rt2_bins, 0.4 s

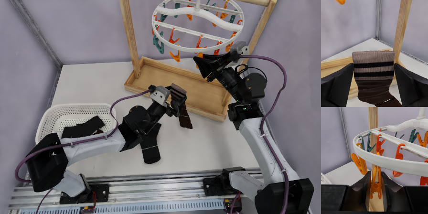R 349 -176 423, 73 60 33, 64 -77 -2, 17. L 294 -99 298, 70 -68 19, -70 -72 1, 70. Camera -126 -29 888, 52 -1 -85, -5 -100 -2

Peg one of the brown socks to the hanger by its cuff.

0 128 128 128 128 128 128 255 146 103 133 125 124 122 62
